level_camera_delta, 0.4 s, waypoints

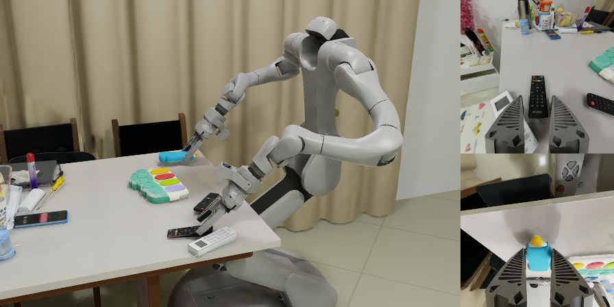R -195 792 2146, -63 77 -14, 22 0 -98, 66. L -92 787 1502, -69 72 -3, -3 1 100, 75. Camera 827, 0 34 94, 100 0 0

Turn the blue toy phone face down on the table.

R497507500500500500494 L493510501501500501501
